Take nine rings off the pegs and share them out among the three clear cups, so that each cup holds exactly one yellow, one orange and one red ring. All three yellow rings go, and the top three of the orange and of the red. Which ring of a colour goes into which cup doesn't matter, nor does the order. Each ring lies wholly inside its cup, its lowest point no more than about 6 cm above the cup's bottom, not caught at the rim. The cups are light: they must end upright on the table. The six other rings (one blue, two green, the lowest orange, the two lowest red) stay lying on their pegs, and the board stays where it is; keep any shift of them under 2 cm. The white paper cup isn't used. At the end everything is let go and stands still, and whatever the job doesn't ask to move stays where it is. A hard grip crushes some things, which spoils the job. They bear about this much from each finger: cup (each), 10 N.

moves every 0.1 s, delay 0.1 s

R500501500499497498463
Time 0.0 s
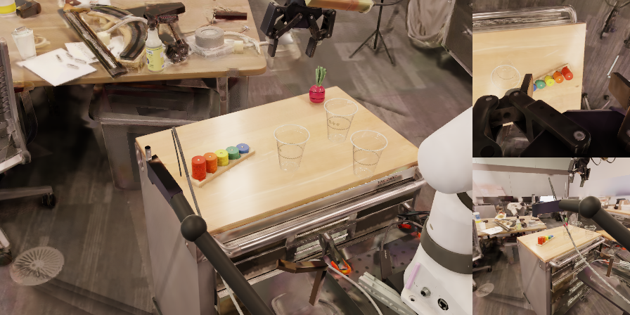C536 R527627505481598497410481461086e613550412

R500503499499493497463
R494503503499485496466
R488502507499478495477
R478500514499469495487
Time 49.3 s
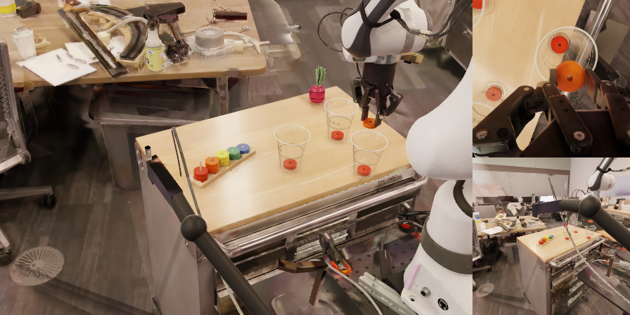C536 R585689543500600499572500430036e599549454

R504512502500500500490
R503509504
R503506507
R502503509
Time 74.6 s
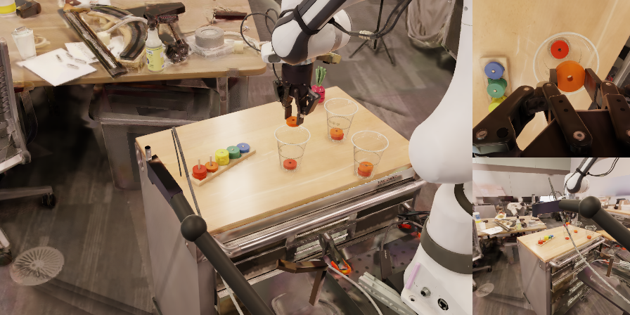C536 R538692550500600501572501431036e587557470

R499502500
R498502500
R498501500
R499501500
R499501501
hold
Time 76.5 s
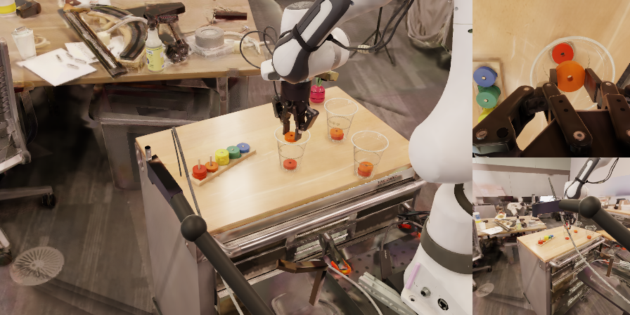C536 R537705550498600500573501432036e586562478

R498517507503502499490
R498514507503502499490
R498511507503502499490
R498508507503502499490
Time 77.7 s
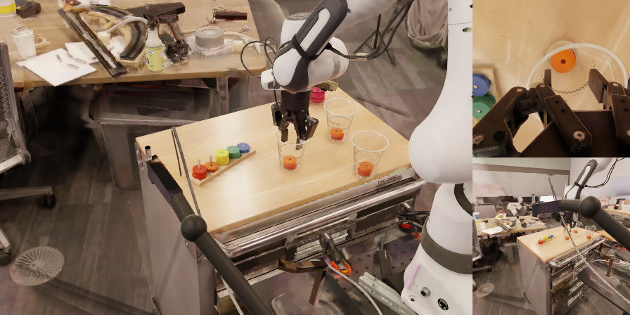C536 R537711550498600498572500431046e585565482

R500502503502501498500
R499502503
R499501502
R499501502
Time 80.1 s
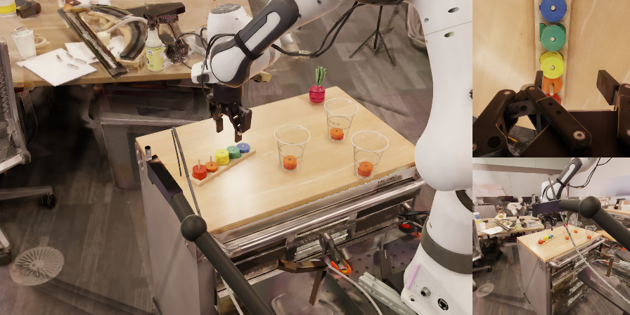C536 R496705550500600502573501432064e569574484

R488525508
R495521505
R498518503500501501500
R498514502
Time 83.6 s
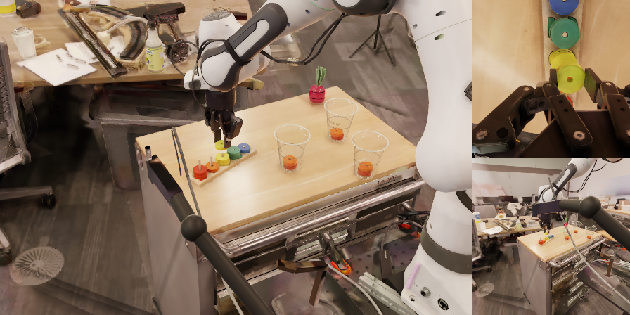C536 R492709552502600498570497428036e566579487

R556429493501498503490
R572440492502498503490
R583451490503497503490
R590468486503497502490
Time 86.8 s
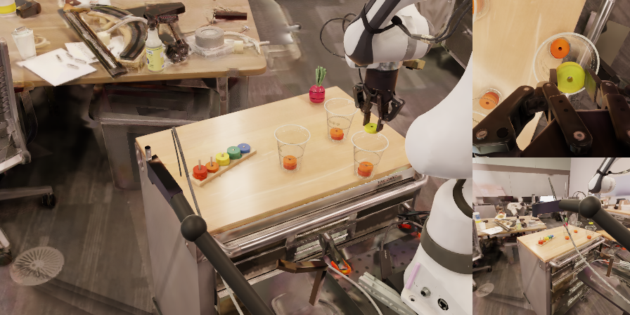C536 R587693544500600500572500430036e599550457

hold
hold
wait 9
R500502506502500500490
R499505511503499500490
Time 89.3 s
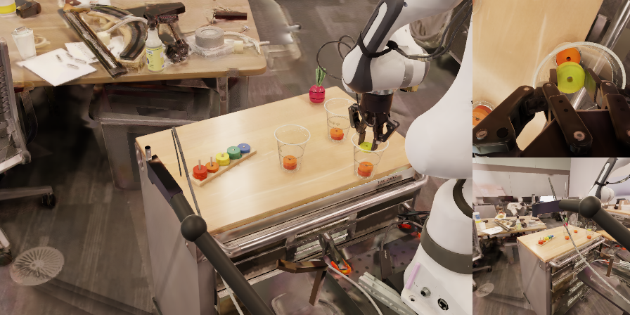C536 R586708544498600502574503432036e599555470

R503511503499503498490
R504510501498503498490
R503509501498503498514
R503508502498502498511
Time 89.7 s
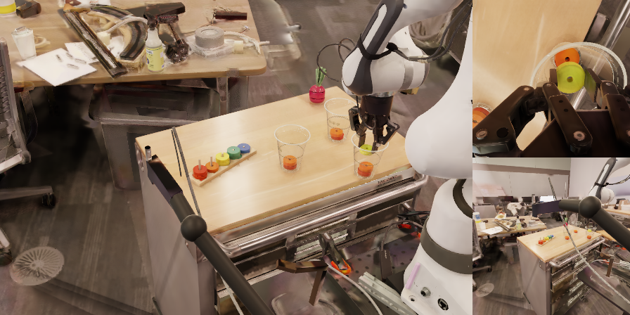C536 R586710544499600501573502432036e599556471

R502507503498502498511
R502507503499502498500
R502507503499502498500
R502507503499502498500
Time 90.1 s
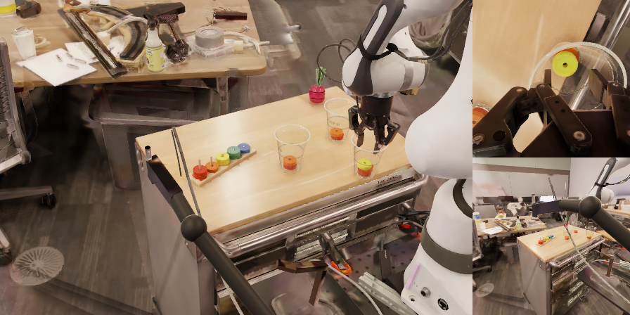C536 R586710544499600501573502432046e599556471

R501506503
R500505502
R499503501
hold
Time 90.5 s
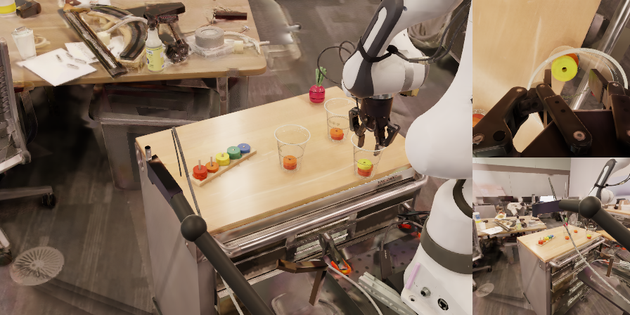C536 R587712544500600501572500431046e599557473

hold
R501495492497501500500
R503491484495502500500
R502475484495502500500
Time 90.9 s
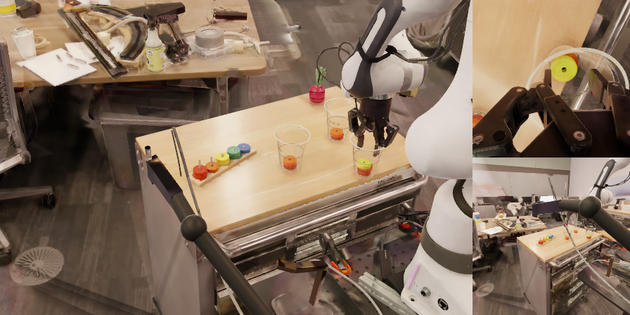C536 R587712544501600499572499430046e598557473

R501460486496502501500
R499447491499501502500
R498440495
R493447496502498502517
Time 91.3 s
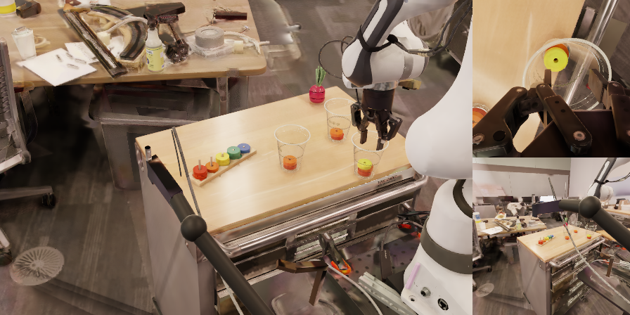C536 R588704542502600495570496428046e599554467

R490458497502496502517
R476474496502496501514
R464486496501496501505
R445494497500497501500
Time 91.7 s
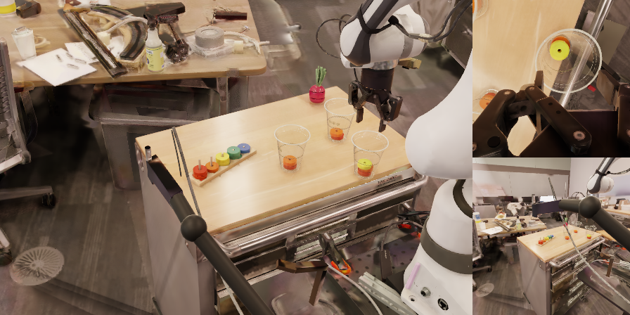C536 R584692544502600498571497430064e598550458

R432497500
R423498503499499500500
R420500506
R420502508
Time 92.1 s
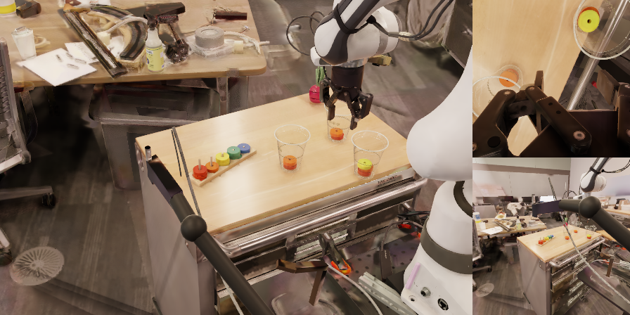C536 R564691544502600499573498431064e594551459

R420504510
R420504511499500499500
R420505512
R418508513
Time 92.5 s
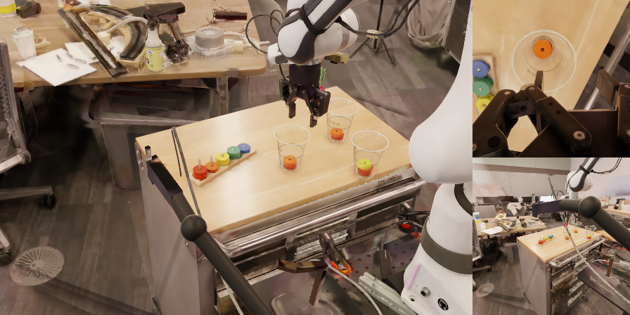C536 R540690545503600500573498432064e588555466

R417511513
R417521515500500501500
R418530517500500502500
R425538516500501503500
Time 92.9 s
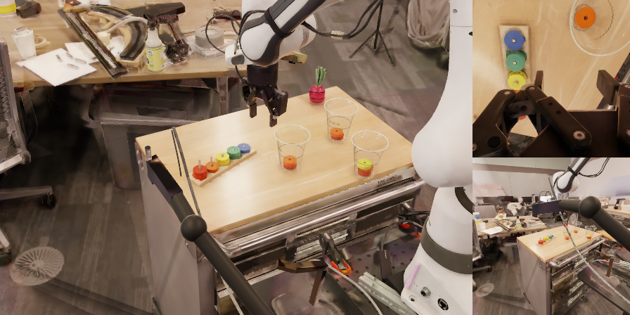C536 R515693548503600501573499432064e579562475

R432543516500501504500
R447543515500501503500
R458541514501501503500
R472537513501501503500
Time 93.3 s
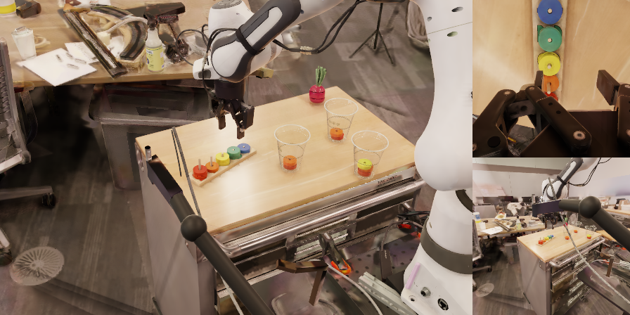C536 R496704550501600501573500432064e570573484

R482533510501501503500
R489528508500501503500
R493524506500501503500
R495520505
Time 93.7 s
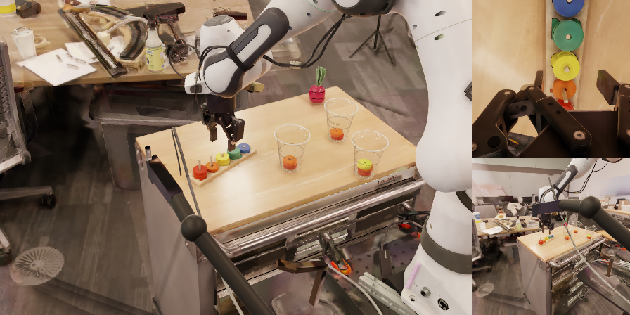C536 R492714552501600501572500431064e565581489

R495518504
R495515503
R495512502
R498509500500500501500
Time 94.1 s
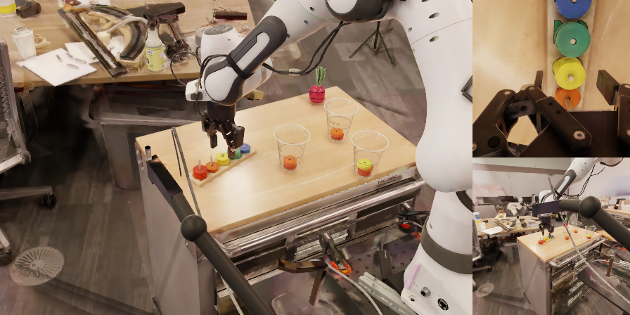C536 R492720552500600500572500431064e564585491

R500507499
R500505500
R499502500
hold
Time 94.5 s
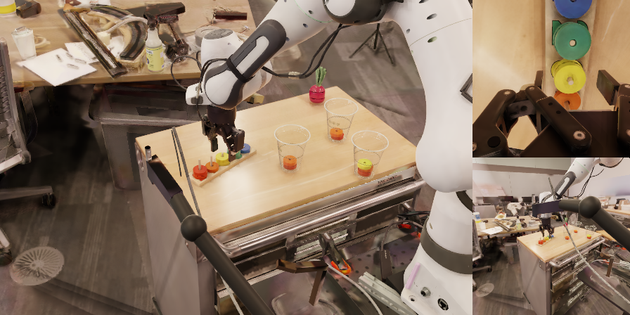C536 R492722552501600500572499431064e563586491

R498500501
R498500501
R498500501
R498500501
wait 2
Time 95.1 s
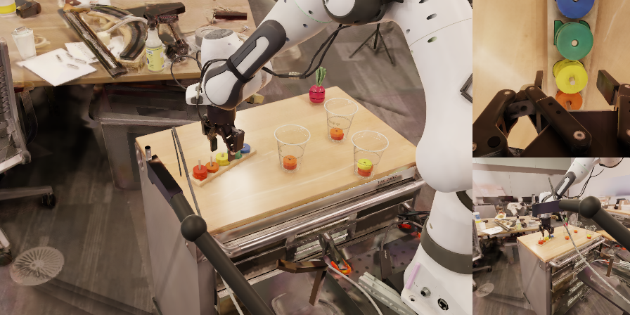C536 R492722552500600500572500431064e563586491

hold
R501501498
R501500498
R501500498
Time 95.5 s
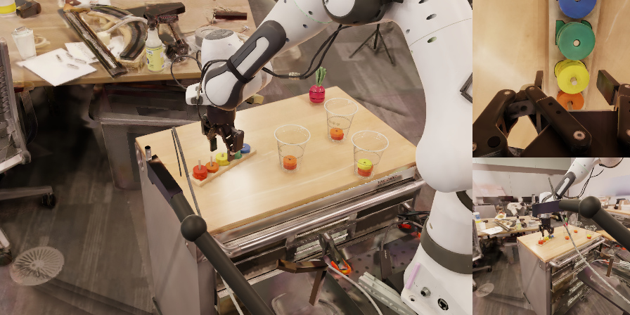C536 R491722552500600500572501431064e563586491

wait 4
R501499499499500500464
R502498499499500500464
R502498499499500500467
R502498499499500500477
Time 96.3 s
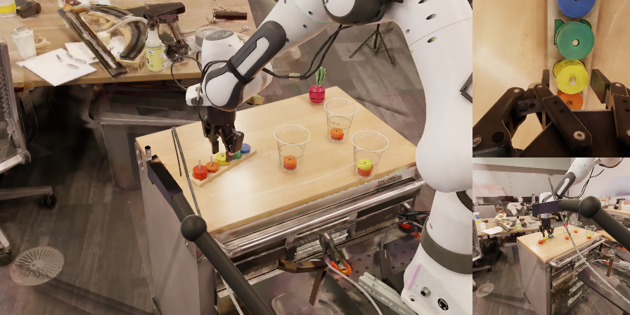C536 R492723552500600500572500431046e563586491

R503498497499500499487
R504498496498500498492
R504495495498501498492
R504492495498501498492
R504487495498501498490
R504482495498501498490
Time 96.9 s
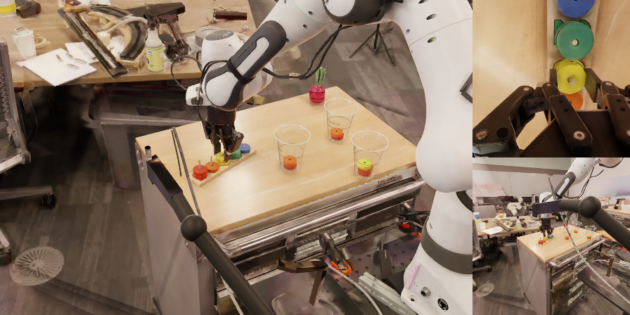C536 R492722552500600500572500430036e563586491

R505475494497501498490
R505471492497501498490
R506458491497501498490
R508447491496500498490
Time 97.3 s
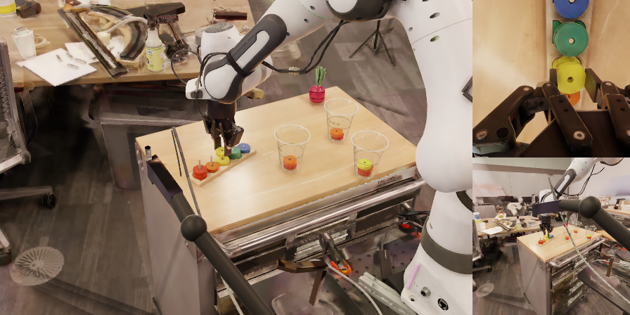C536 R492718552500600500571500430036e564584490

R518436496497500499490
R529429502
R546435512499498501490
R558443519499498502490
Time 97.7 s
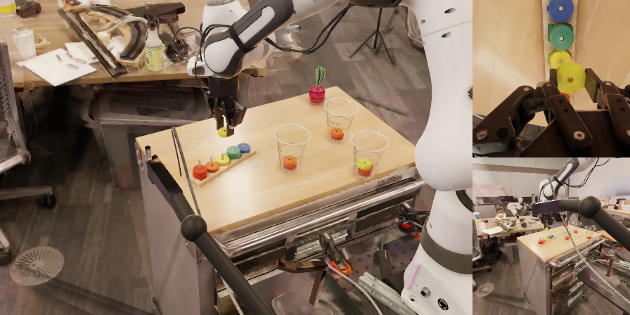C536 R495700554501600500569499428036e569575485

R570461524500498502490
R575475526500497502490
R579488524499497501490
R579494524499497501490
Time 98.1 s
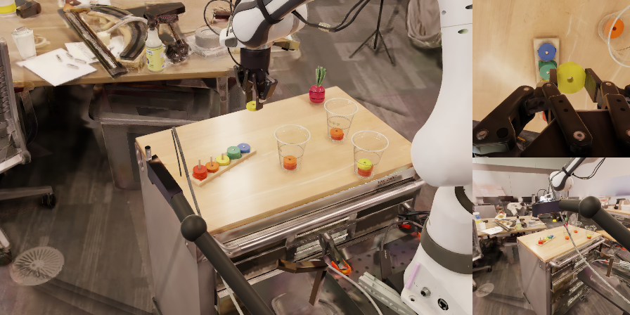C536 R516689564499600501569501428036e580566481

R579498523499497500490
R578498523499497500490
R576498523499496501490
R575497524499496501490
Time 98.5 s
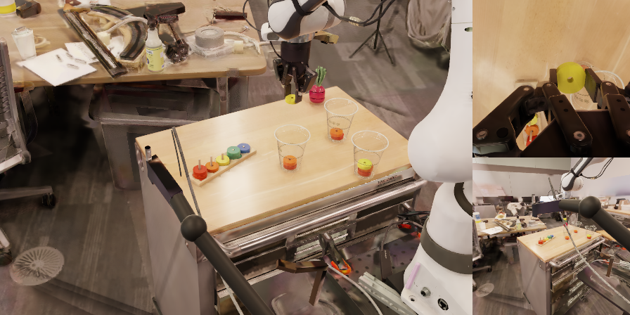C536 R538689572500600500569500428036e587564481

R570496523499497501490
R565496522499497501490
R551496520500497501490
R540495520501496501490
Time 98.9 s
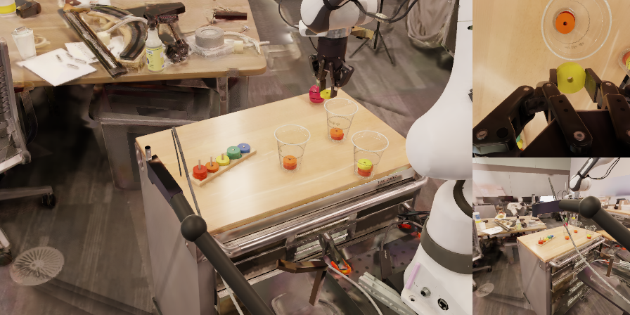C536 R565689580501600499569499428036e594564483

R524495520502496502490
R513497520503496502490
R504504516502496502490
R499512512501497502490
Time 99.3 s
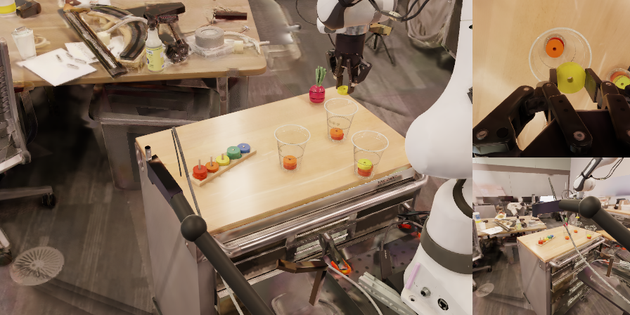C536 R575688584501600501570500429036e597564483

R497515506499497502490
R497516502498497501490
R498511503498497501490
R498506505
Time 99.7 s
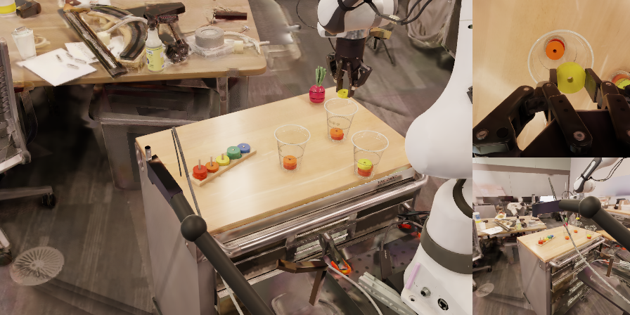C536 R575692584501600500570500429036e597565484

R498502506
R498501507
R498501507
R498501507
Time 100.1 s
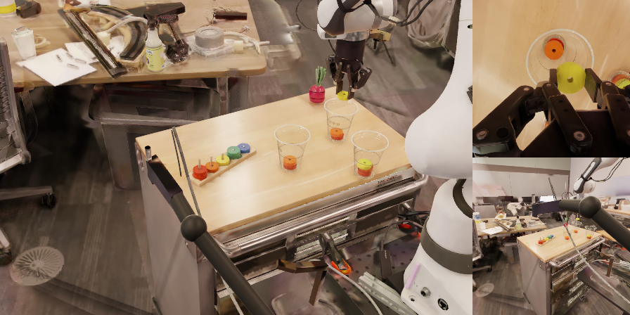C536 R575692584501600500571499429036e597565485

R498501505
R499501503
hold
hold
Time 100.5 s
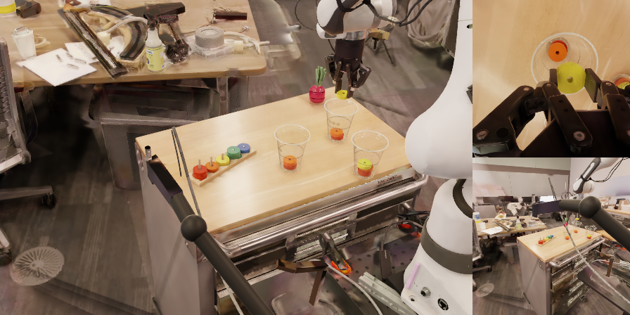C536 R575693585500600500572500431036e597566486

hold
R499499498
R499499497
R499499497
R500499497
R500499498
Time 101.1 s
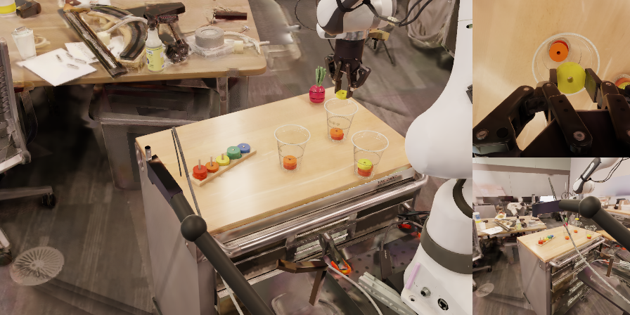C536 R575693586500600500572500431036e598567486

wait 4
R499502505502500500490
R498505510503500500490
R498515510503500500490
R498525510503500500490
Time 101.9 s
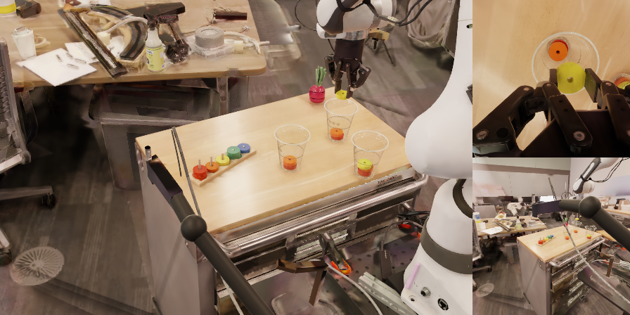C536 R575693585500600500572500431036e598567487

R498533509503500500490
R499537508
R500535508
R502532508
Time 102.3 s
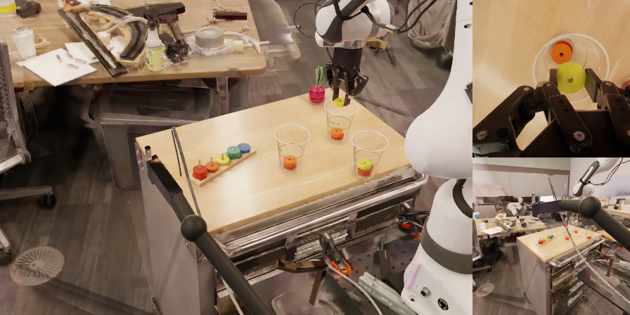C536 R574699586499600500572501431036e598569489

R503527508503500498490
R503523508503500498490
R502519508503501498490
R502516508503501498490
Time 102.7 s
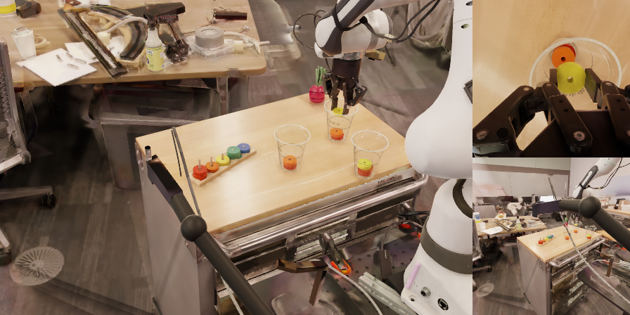C536 R574707585498600499572501431036e598573493

R502513508503501498490
R502511508503501498490
R503509505502501498490
R504509503501501497490
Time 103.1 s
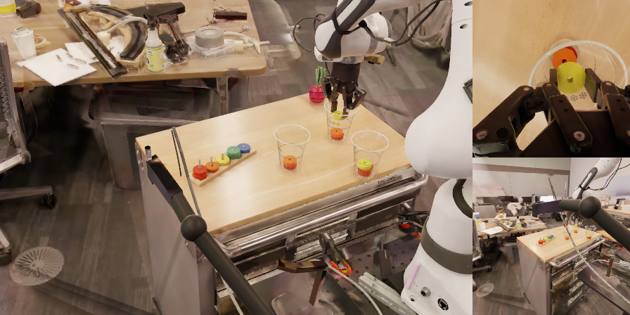C536 R574710585498600499572501431036e598574494

R504508503501501497514
R504507503501501497511
R503506504502501497511
R503505504502500497500
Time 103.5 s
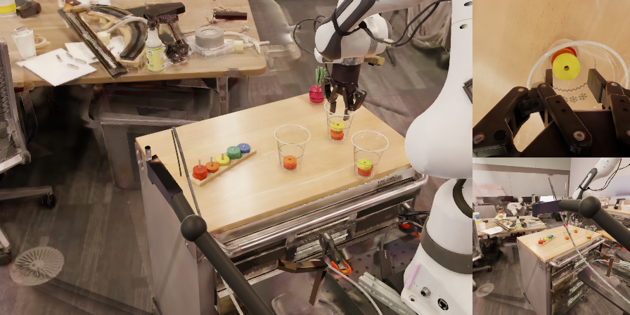C536 R574711585498600498572501431046e598575494

R503505504502500497500
R503505504502500497500
R502504504
R500504504
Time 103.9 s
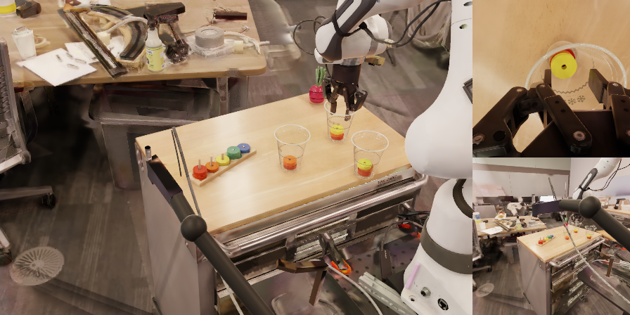C536 R575711585499600499572500431046e598575495

R499502503
R499501502
hold
R502496494498501500500
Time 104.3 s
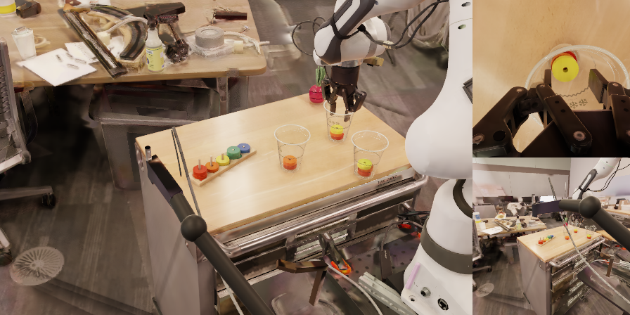C536 R574712586500600500572500431046e597575495

R503492488496501500500
R503476486496502500500
R502461485495502500500
R500442487496501501500
R497429488497501501500
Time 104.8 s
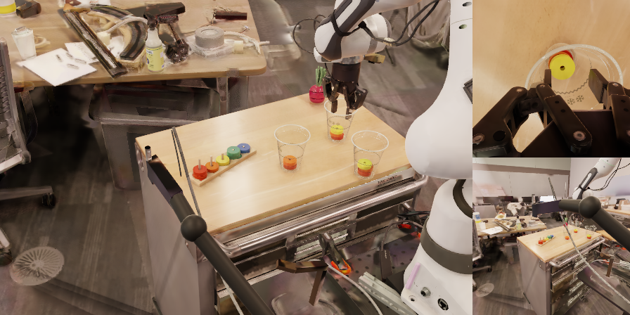C536 R575708585501600499571498430046e597573493

R487431485498500502517
R479439481498499502517
R462456476499498502514
R449471472500499502505
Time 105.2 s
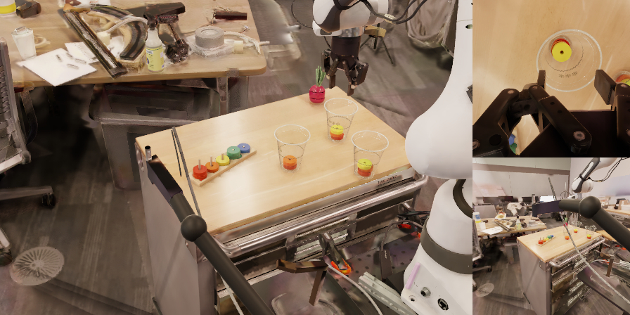C536 R572690586502600500571499430061e596566486

R435485463
R428493457
R426495456499499500500
R427495458
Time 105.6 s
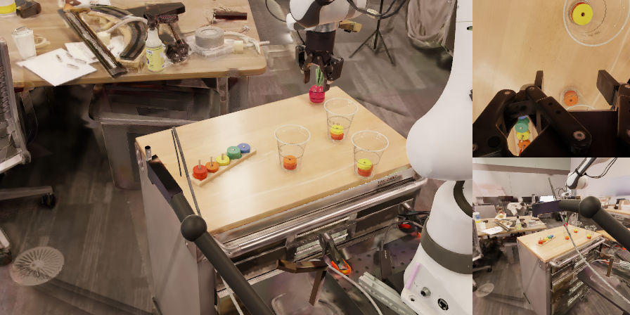C536 R551685579500600501572501431064e591564482

R429500462501499500500
R429505465502500501500
R429519466
R428533466
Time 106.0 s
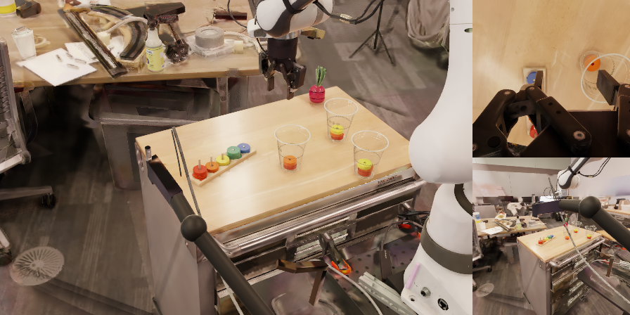C536 R527685569500600503573502431064e584564480

R430544467
R431549470499500501500
R439548476
R446545482
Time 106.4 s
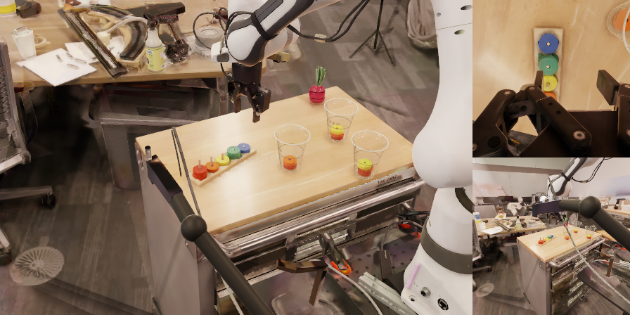C536 R505697558500600504573503432064e575570483

R459540489498501501500
R469537494
R482533500
R490530503
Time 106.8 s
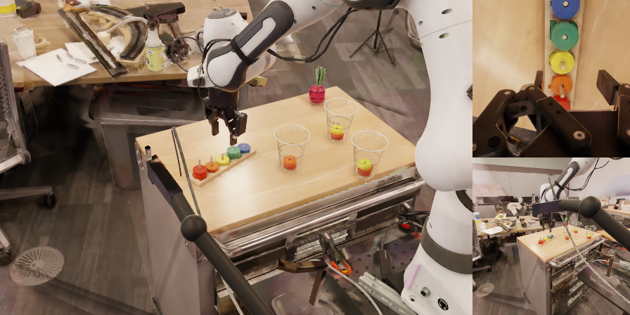C536 R492710552499600502573502431064e567578487

R496527504
R498523503
R499519502
R499517501
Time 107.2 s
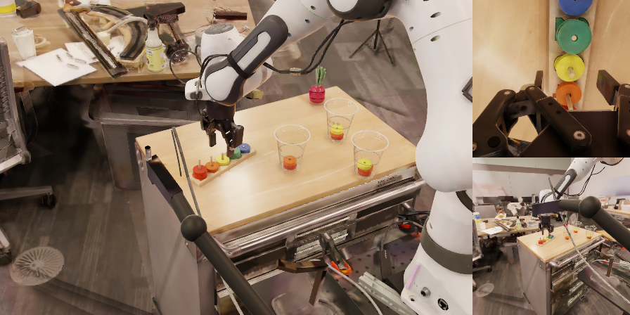C536 R491719552499600502572502431064e564584490

R499513501500501501500
R499511501
R501508499499501500500
R504506498498500498500
